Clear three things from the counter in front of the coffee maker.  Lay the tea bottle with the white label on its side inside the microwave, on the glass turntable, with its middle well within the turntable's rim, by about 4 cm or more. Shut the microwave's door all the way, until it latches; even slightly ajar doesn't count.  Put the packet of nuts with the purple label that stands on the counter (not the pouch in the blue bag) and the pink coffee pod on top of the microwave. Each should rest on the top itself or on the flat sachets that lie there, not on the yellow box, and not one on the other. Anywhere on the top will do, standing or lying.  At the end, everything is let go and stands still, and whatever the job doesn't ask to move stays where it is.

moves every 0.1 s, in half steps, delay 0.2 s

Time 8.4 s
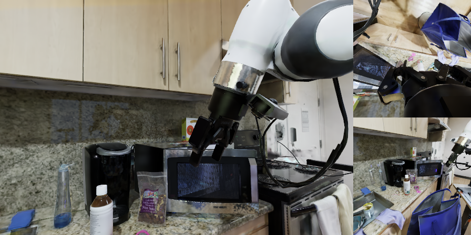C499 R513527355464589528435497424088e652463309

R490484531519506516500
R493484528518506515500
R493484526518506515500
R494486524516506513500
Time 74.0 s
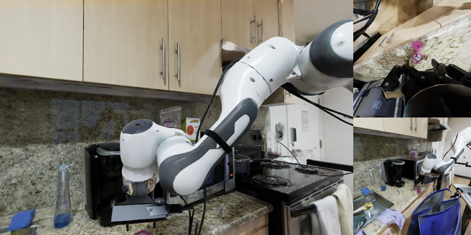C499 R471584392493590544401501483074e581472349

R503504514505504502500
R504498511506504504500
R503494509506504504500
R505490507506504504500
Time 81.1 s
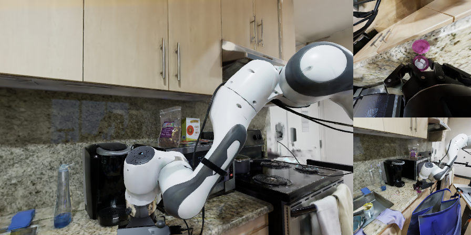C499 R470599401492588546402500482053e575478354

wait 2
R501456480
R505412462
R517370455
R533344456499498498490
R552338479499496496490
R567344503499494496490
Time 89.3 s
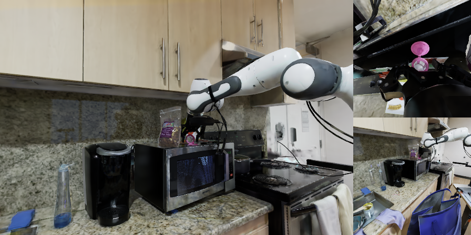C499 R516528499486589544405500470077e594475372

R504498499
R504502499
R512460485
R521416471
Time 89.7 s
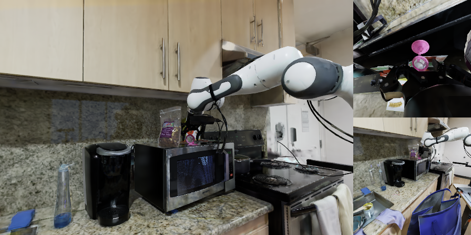C499 R516527499485588545405500470077e595474372

R545384455
R568368443
R559404452
R541452466
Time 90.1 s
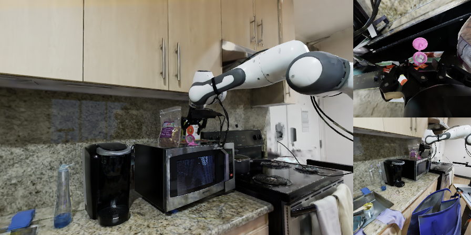C499 R519516497485588546405500470077e597472369

R520494480
R507518489
R502520495
R500514496
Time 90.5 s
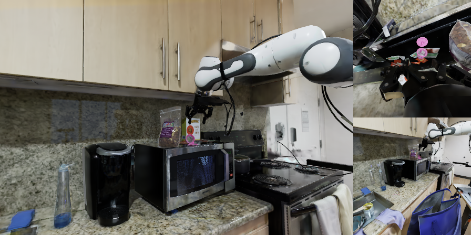C499 R525505492485588546405500470077e601467364

R499506498
hold
hold
hold
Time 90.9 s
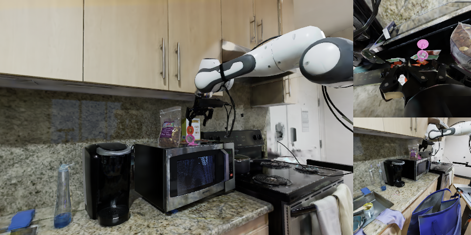C499 R525507492486588545405500470077e601467364

R498498501
R496496501
R496496501
R496496501
R496496501
R496496501
R496498501
hold
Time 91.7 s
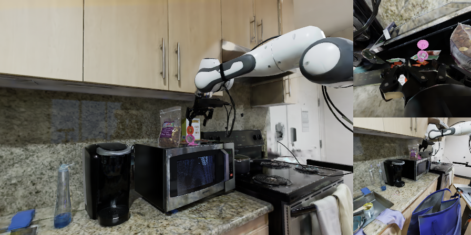C499 R525507491486588545405500470077e601467364

hold
hold
hold
hold
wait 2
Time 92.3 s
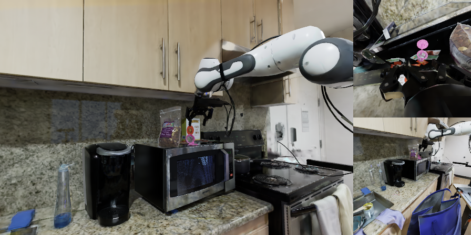C499 R525507492486588545405500470077e601467364

hold
hold
hold
hold
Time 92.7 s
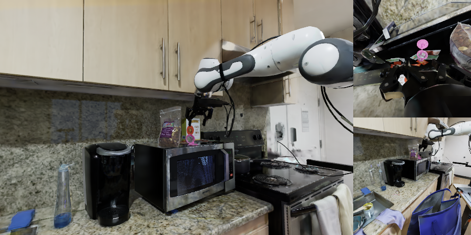C499 R525507492486588545405500470077e601467364

hold
hold
hold
hold
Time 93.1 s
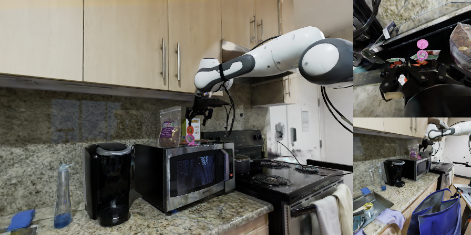C499 R525507492486588545405500470077e601467364

hold
hold
hold
hold
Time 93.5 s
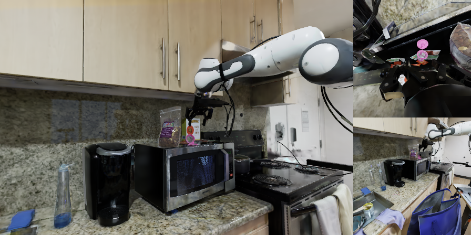C499 R525507492486588545405500470077e601467364

done
